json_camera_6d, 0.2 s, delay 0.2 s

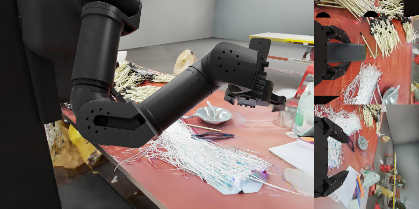R 302 3 748, 33 24 91, 91 19 -38, 108. L -190 5 1174, 32 69 65, 71 27 -65, 81. Camera 528, 0 -92 -39
{"right": {"position": [0.302, 0.003, 0.748], "rotation": [0.262, -0.952, 0.159, 0.906, 0.186, -0.381], "gripper": 0.108}, "left": {"position": [-0.190, 0.005, 1.174], "rotation": [0.626, -0.668, 0.401, 0.709, 0.274, -0.650], "gripper": 0.081}}

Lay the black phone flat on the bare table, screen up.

{"right": {"position": [0.302, 0.003, 0.748], "rotation": [0.262, -0.952, 0.159, 0.906, 0.186, -0.381], "gripper": 0.108}, "left": {"position": [-0.213, 0.069, 1.098], "rotation": [0.814, -0.539, 0.218, 0.449, 0.345, -0.824], "gripper": 0.040}}
